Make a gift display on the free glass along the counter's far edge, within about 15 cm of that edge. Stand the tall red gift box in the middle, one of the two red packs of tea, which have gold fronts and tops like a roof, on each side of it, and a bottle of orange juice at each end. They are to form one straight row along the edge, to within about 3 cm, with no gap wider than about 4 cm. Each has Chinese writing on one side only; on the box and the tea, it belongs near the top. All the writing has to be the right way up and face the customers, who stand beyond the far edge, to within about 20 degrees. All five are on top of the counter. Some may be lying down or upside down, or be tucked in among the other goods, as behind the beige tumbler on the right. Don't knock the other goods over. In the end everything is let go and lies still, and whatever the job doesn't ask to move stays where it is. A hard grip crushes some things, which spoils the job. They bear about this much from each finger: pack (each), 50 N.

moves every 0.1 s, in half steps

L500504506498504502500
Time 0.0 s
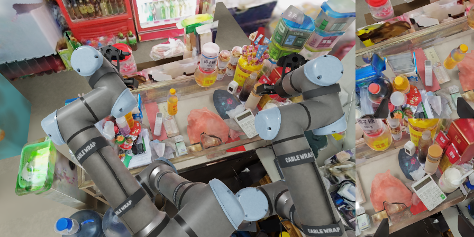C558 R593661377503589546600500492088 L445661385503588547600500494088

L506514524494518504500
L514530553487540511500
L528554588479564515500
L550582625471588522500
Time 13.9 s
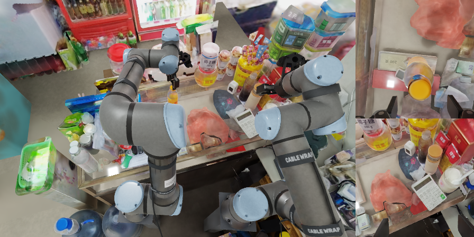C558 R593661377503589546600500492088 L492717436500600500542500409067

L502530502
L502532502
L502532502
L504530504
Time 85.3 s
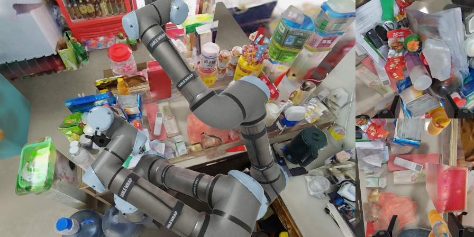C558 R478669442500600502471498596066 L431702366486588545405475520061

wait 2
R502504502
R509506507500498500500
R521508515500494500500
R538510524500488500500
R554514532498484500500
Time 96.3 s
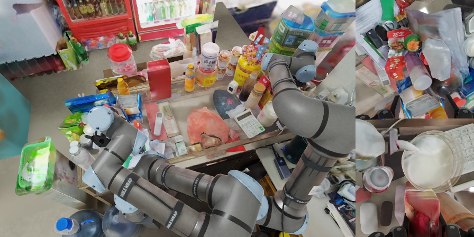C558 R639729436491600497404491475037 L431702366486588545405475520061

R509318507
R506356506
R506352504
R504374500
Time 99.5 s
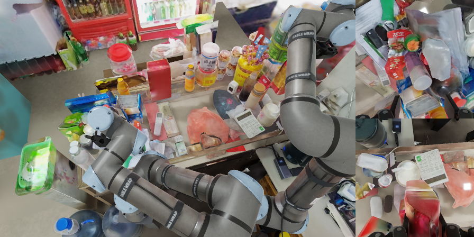C558 R633672424492600498403492477037 L431702366486588545405475520061

R429508545500516496490
R411510552500520496490
R392512559500524496490
R374514565500528496490
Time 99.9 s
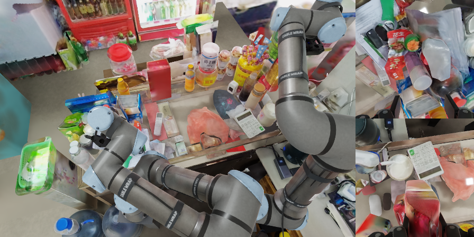C558 R623673430493600499401493485037 L431702366486588545405475520061

R358516570502532496490
R342518571502534496490
R326518570504536496490
R312518567504538496490
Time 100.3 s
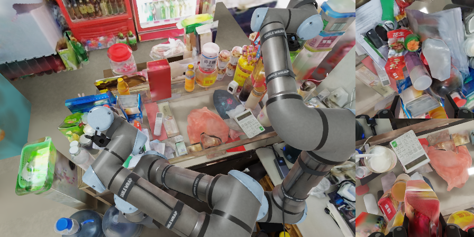C558 R605674438495600501400495498037 L431702366486588545405475520061

R298518564504540496490
R285520558506542498490
R273520551506544498490
R262520542506546500490
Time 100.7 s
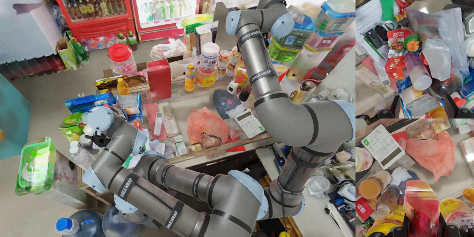C558 R580676446497600504401497516037 L431702366486588545405475520061

R255520530506546500490
R249520519508546501490
R246520507508546503490
R243520495508546503490
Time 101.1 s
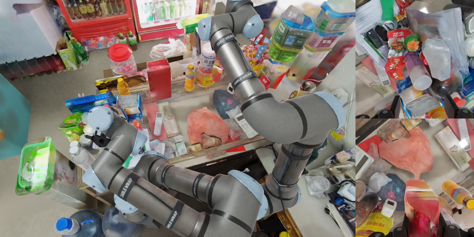C558 R554678449498600507405496532037 L431702366486588545405475520061

R244520485508548505490
R246518473509546507490
R249518463509546509490
R256518450507544510490
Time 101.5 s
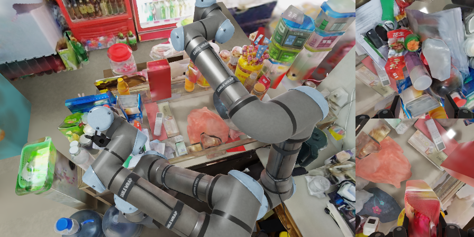C558 R519680446497599512415491551037 L431702366486588545405475520061

R264516442507544510490
R273516433505542512490
R285516428505540512490
R298516423505538512490
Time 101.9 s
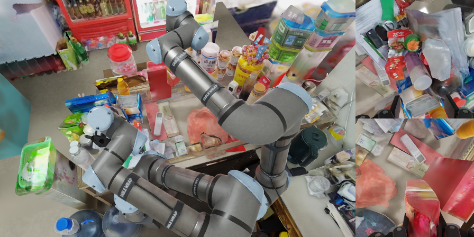C558 R492681438495599515426486565037 L431702366486588545405475520061

R314514422503534512490
R330514421503532512490
R347512424503530512490
R365512429501526510490
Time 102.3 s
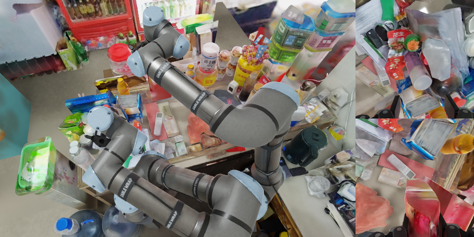C558 R471682429492598517436481575037 L431702366486588545405475520061

R383510436501522508490
R404510444501518508490
R425508455500514506490
R446506468500510504490
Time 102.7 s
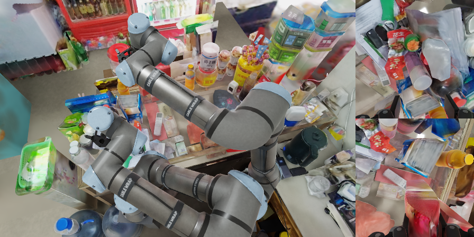C558 R458683422490598519443479580037 L431702366486588545405475520061

R466506478500508502490
R481506487
R490506495
R494506498
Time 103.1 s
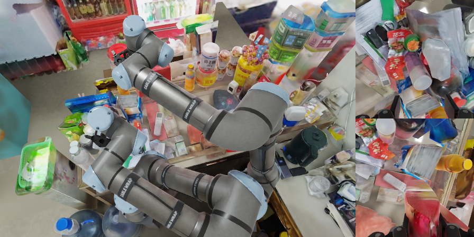C558 R455683420490598519445479581037 L431702366486588545405475520061

R496504500
R498504500
hold
hold
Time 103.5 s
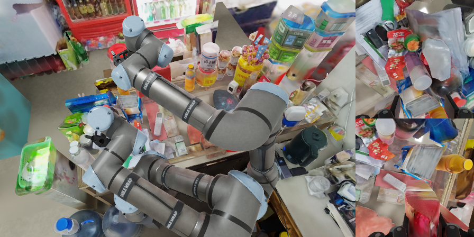C558 R455684420490598519446479581037 L431702366486588545405475520061

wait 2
R489506519500504500490
R462524561500518502490
R432550617502534504490
R411580662502550506490
R408600681502556506490
